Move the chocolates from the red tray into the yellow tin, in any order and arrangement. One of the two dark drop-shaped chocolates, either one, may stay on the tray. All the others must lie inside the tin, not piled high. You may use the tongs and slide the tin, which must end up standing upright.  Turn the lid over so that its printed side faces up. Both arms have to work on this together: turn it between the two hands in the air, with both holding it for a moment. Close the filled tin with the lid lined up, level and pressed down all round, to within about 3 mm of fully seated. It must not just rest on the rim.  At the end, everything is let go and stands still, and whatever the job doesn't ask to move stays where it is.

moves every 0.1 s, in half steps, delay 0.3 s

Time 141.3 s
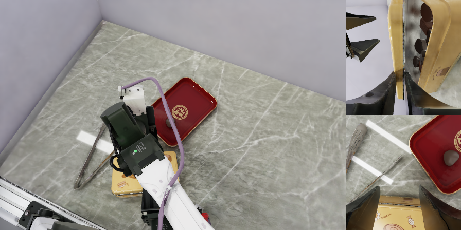C567 R472668310484574566598506516059 L482676270492527596502596474015

R522544494490510489500 L498502496
R515532493492506493500
R511520495496504495500
R504504498
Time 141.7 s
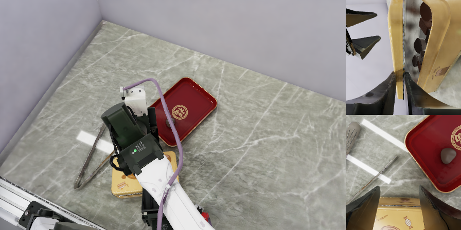C567 R473670310488575565599504514059 L482676270491527596503596473015

R500494500
R500494500
R499494498
R500496500
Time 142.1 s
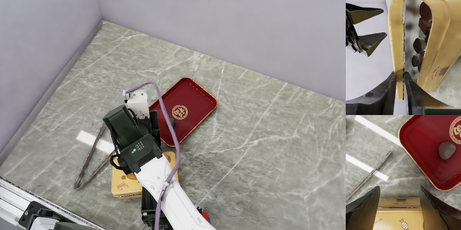C567 R475674309492577563599501511059 L482676269491527596504596473015

R500496500
R498492501
R496490502
R497488503
R497488503
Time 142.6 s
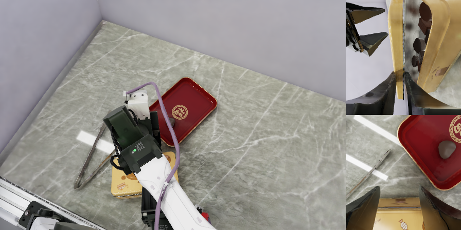C567 R475675309493578563599500511059 L482676269491527596504596473015

R496488502
R498490501
R498490501
R498490501 L501500502501502502514
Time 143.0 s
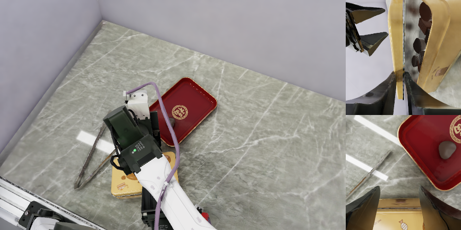C567 R475675309493577563599500511059 L482676269491527596504596473015

R498490501 L501500502501502502511
R493496499506500504500 L499498494501506502508
R488500499510500508500 L498496486501508502500
R491516491510502507500 L496492478501512502500
R493524490510502507500 L495488474500514500500
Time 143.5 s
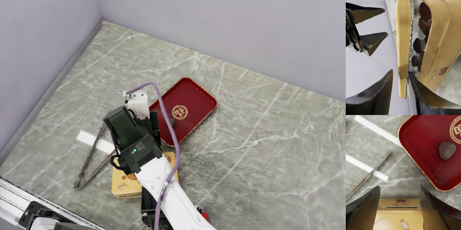C567 R475675310492577563599501511059 L482676269491527596504596473026

R494526483507504506500 L493478470500516496500
R494524472506504504500 L496468469498516490500
R496518462500500500500 L502454466496516482500
R498512457499498498500 L504446465494516477500
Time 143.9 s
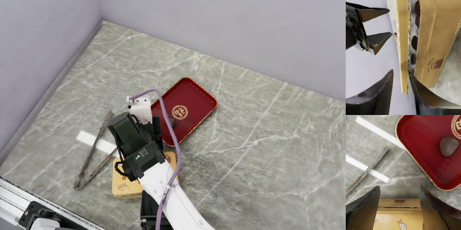C567 R476679307492576565599502511059 L482677265496527596500596473025

R496502473 L506446471493514475500
R498500486 L506446475493512475500
R494500496 L505462487493506481500
R495504498 L501474497497502488500
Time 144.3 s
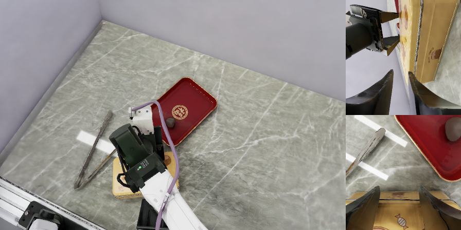C567 R477683301492577563599501511059 L483672259507529596503596471025

R496504495 L499484503498500492500
R496504495 L500486504499500494500
R498504496 L500488504499500494500
R498504496 L500488504499500494500
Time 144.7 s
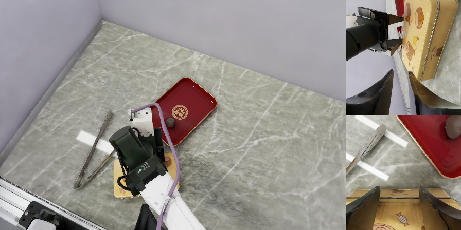C567 R477682300491577564599502512059 L484668256513530594508595468025

R502504499 L500488504499500494500
L501490502499500494500
L501494502
hold
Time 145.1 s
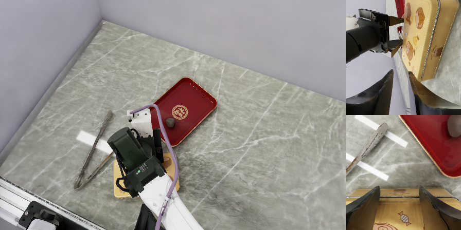C567 R476682300492576564599501511059 L484667256513531594509594468025

hold
hold
R499476518
R497452537
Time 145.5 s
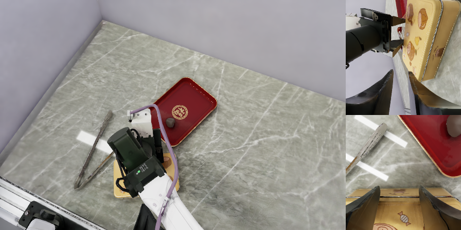C567 R476682300492576564599501511059 L484666256514531594511594467025

R499428503487500500469
R500428458474496501469
R520482391450496497460
R528512350436494495470
R524524367443496496476
R516536391451498494495
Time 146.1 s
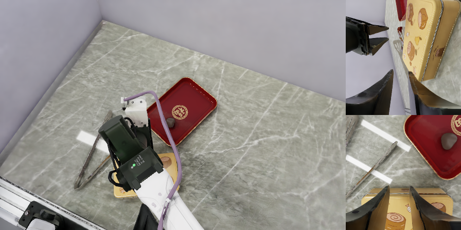C567 R474670302490576564599504511027 L484666256514531594511594468025

R508548426462498494500
R508556450470498492500
R506560466474498492500
R507568472476498491500
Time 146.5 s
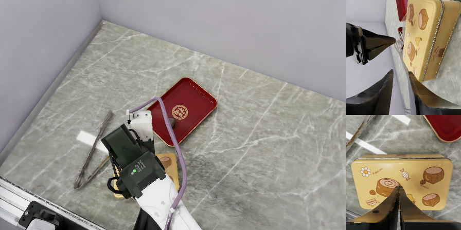C567 R478671287491588546599504510000 L484666256514531594511594468025

R506574475478498490500
R506576475478498490500
R507570477479498492500
R505562478481498491500
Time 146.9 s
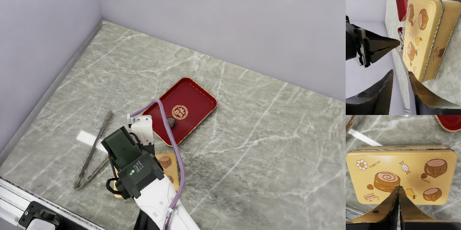C567 R478673284493591542599504510000 L484666256514530594511594468025

R504554480481498493500
R502548481484498494500
R502544481484498494500
R503540483485498496500
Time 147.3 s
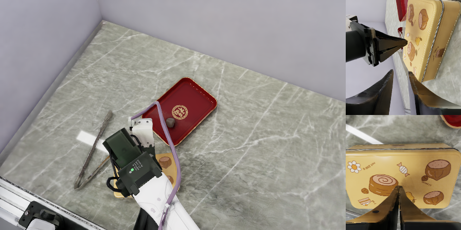C567 R478677283494592539599502510000 L484666256514530594511594468025

R503540483485498496500
R503540483485498496500
R503536483487498495500
R503522488489500496500
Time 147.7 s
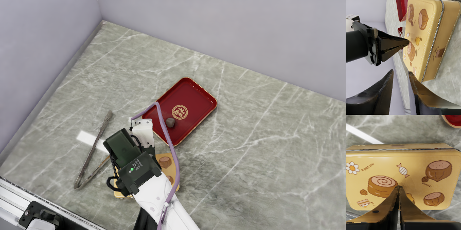C567 R478678283495592538599502510000 L484666256514530594511594468025

R503522488492500497500
R503522488492500497500
R503522488492500497500
R504522489492500497500
R504520489492500497500
R506520489491500495500
R504520489492500497500
R507520490494500496500
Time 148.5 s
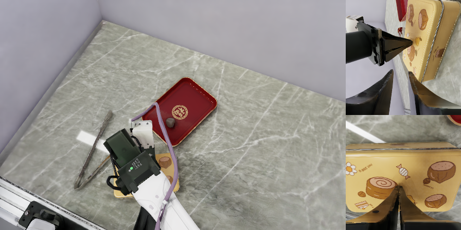C567 R478680282495593536599501510000 L484666256514531594511594468025

R507520490494500496500
R506520489494500496500
R501470493502500504500
R499422498512500512500
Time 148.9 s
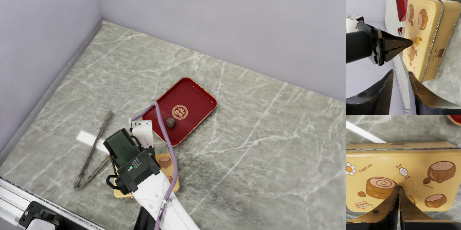C567 R478680282496593535599501510000 L484666256514531594511594468025

R521386512518506516514
R544352528527512520505
R575334551534520522509
R598334569536526521500
R617356571533532518514
R621378565528532513509
R616388554527530512514
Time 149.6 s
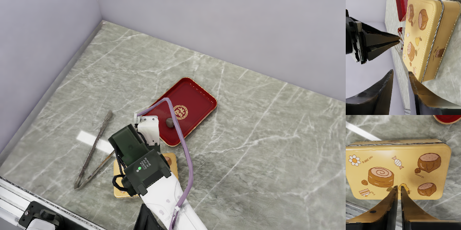C567 R483669284492591540600506506007 L484666256514531594511594468025

R612384547529528511508
R593392539528522509511
R576404531528518507506
R545420521522510505500
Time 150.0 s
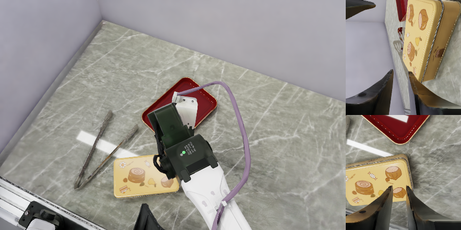C567 R502660294496589546599510489022 L484666256514531594511594468025

R524430513521506503500
R511432510520502504500
R507432510521502503500
R507432510521502503500
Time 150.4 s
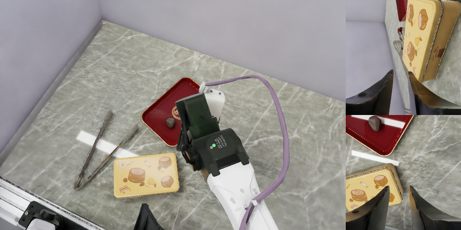C567 R512655297499587549597512481030 L484666256514530594511594468025

R507432510521502503500
R507434510521502503500
R505444511519502502500
R505464511514502502500
R505488511506500499500
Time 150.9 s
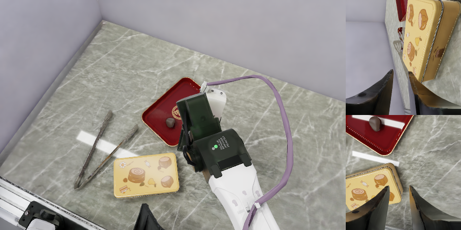C567 R512653297499586551597513481030 L484666256514530594511594468025

R502506510
R503510505
R503510505
R502510504
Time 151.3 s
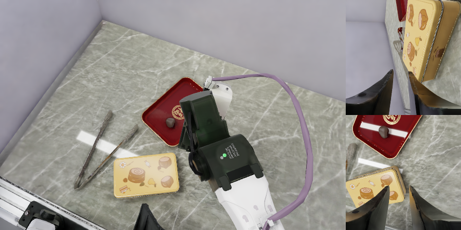C567 R513646298497582558597516482030 L484666256514530594511594468025

R500510504
R499510503
R499512503
R498512501
R500510500
R499504498
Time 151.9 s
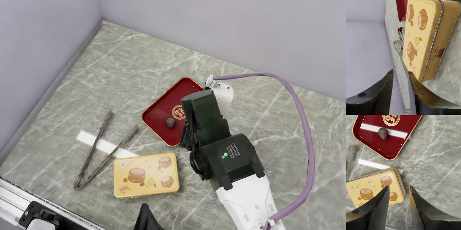C567 R513645298498581558597516481030 L484666256514530594511594468025

hold
hold
hold
hold
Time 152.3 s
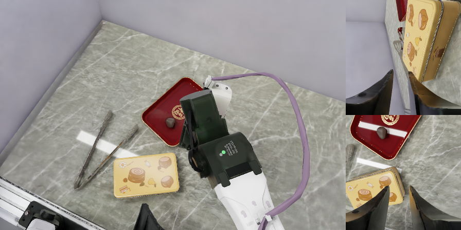C567 R513647299498582557597515482030 L484666256514530594511594468025

hold
hold
hold
hold
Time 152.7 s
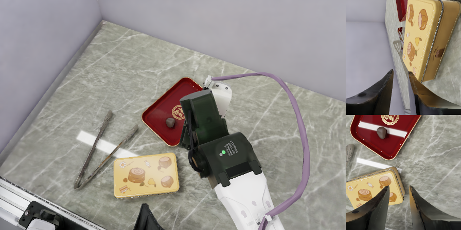C567 R513647299498582557597515482030 L484666256514530594511594468025

hold
hold
hold
hold
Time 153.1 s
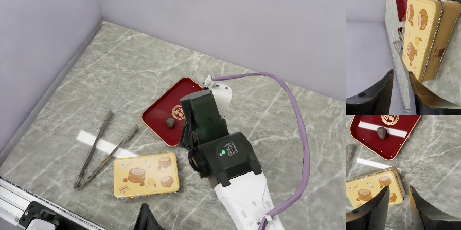C567 R513647299498582557597515482030 L484666256514530594511594468025

hold
hold
hold
hold
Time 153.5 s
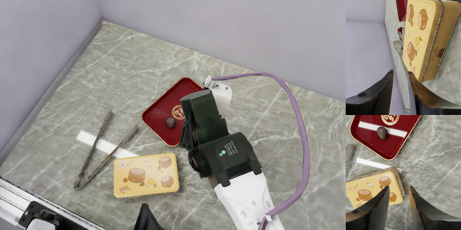C567 R513647299498582557597515482030 L484666256514530594511594468025

done
